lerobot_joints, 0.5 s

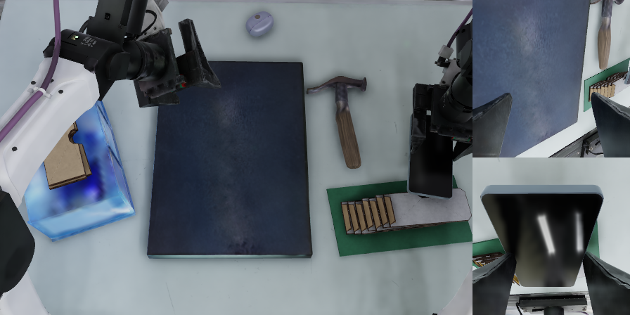R joints -7 120 97 -67 0 1, 363 -352 73, 1 0 -100, -15 -99 0, 70. L joints -18 109 94 -39 21 -34, 420 83 176, 42 -51 -75, 2 -82 57, 83. Camera -4 2 880, 39 1 -92, 2 -100 0
{"right_j1.pos": -7.3, "right_j2.pos": 119.7, "right_j3.pos": 97.0, "right_j4.pos": -67.3, "right_j5.pos": -0.1, "right_j6.pos": 1.4, "right_grip.pos": 82, "left_j1.pos": -18.5, "left_j2.pos": 109.3, "left_j3.pos": 94.5, "left_j4.pos": -39.2, "left_j5.pos": 20.6, "left_j6.pos": -34.1, "left_grip.pos": 98}

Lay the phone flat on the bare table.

{"right_j1.pos": -8.2, "right_j2.pos": 139.5, "right_j3.pos": 127.8, "right_j4.pos": -79.4, "right_j5.pos": 0.2, "right_j6.pos": 0.7, "right_grip.pos": 70, "left_j1.pos": -18.5, "left_j2.pos": 109.3, "left_j3.pos": 94.5, "left_j4.pos": -39.2, "left_j5.pos": 20.6, "left_j6.pos": -34.1, "left_grip.pos": 98}
